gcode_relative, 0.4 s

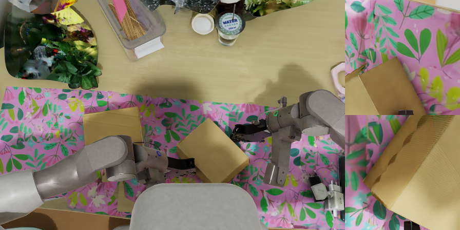R 334 -160 55, 9 55 -83, 16 81 56, 1. L 261 -45 54, 2 -57 -82, -7 82 -57, 0. Camera -7 28 1221, 34 -3 -94, -9 -100 0

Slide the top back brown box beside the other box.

T1 G91 G1 X-6.3 Y-9.9 Z-0.1 A0.0 B-0.2 C-2.8 S1.5
T2 G91 G1 X32.7 Y2.4 Z0.0 A0.3 B0.0 C6.7 S1.7
